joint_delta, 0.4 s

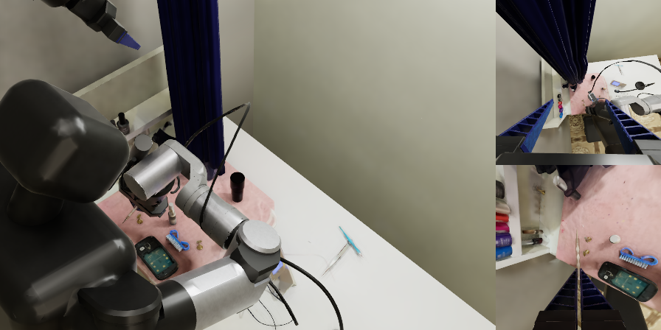R joints -74 -17 66 -100 -63 70 -8, 262 176 96, 6 47 -88, 22 -86 -45, 6. L joints 16 129 83 -103 118 96 46, 344 219 539, 58 -9 -81, -15 -99 0, 103. Camera -113 -574 1208, 45 45 -77, 71 -70 0

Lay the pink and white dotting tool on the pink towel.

R536545548555580397572494
